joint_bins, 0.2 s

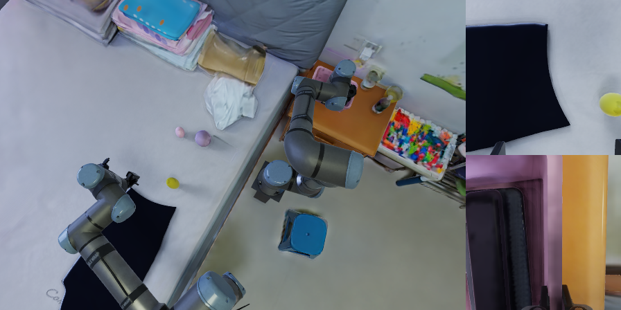R joints -168 -87 -120 -58 89 102, -38 -806 155, 0 -9 -100, 0 100 -9, 12. L joints -107 -99 -81 -92 90 -10, 487 51 313, -4 1 -100, -12 -99 0, 87. Camera 46 -6 1445, 13 -24 -96, -88 -48 0

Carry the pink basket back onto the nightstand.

128 126 125 133 128 128 0 128 128 128 128 128 128 255
